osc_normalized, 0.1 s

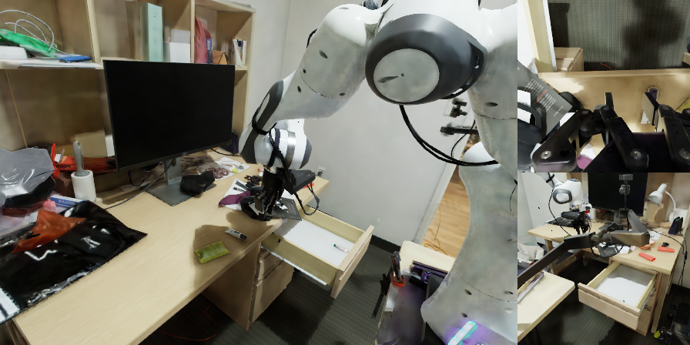R 540 -93 95, 10 0 -100, 6 100 1, 40. Camera 178 585 590, 47 -78 -42, -83 -55 10

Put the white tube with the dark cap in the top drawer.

[0.078, 0.104, -0.023, 0.000, 0.000, 0.000, 0.08]
